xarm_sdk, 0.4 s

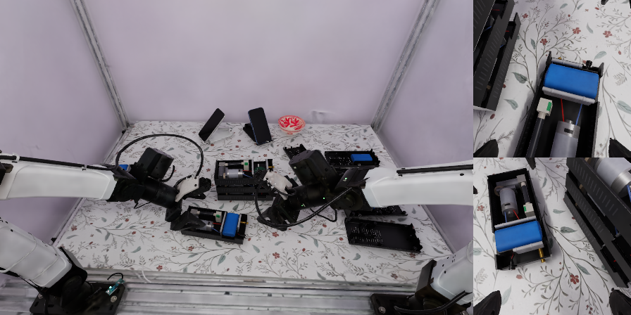R 218 -58 102, 28 66 -70, 92 -39 0, 93. L 215 128 80, 11 -74 -66, -99 -13 -2, 93. Camera -186 2 643, 74 4 -67, 4 -100 -1
right.set_servo_cartesian([217.9, -58.1, 101.9, -179.7, -45.6, 66.8])
right.set_gripper_position(838)
left.set_servo_cartesian([215.1, 127.9, 79.8, -178.3, -48.6, -84.0])
left.set_gripper_position(838)

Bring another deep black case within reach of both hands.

right.set_servo_cartesian([203.2, -1.6, 100.2, -180.3, -45.9, 78.0])
right.set_gripper_position(850)
left.set_servo_cartesian([217.4, 126.3, 88.5, -174.3, -52.6, -99.0])
left.set_gripper_position(848)
